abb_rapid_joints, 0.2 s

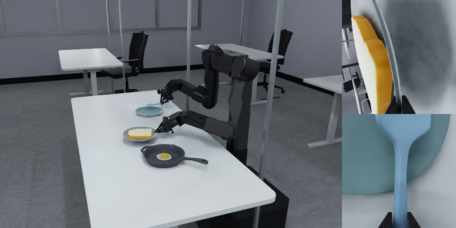R joints 8 18 -46 -107 -12 56 75, 276 -483 54, 46 -25 -85, 24 -89 39, 12. L joints 21 -13 -50 94 -45 -26 -51, 474 26 47, 89 -7 -45, -44 3 -90, 3. Camera 971 1696 796, -31 -89 -34, -94 33 0
T_ROB_R: MoveAbsJ [7.9,17.6,-46.3,-106.8,-11.9,55.9,75.3], vmax, fine, tool0;
T_ROB_R: g_MoveTo 12.5;
T_ROB_L: MoveAbsJ [21.1,-12.6,-49.7,93.6,-45.5,-25.7,-50.8], vmax, fine, tool0;
T_ROB_L: g_MoveTo 3.0;

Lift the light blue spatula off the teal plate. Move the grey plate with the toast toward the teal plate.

T_ROB_R: MoveAbsJ [7.7,12.8,-45.6,-111.1,-10.5,49.6,79.4], vmax, fine, tool0;
T_ROB_R: g_MoveTo 0.0;
T_ROB_L: MoveAbsJ [19.0,-13.2,-51.9,97.4,-46.7,-26.4,-51.7], vmax, fine, tool0;
T_ROB_L: g_MoveTo 0.0;
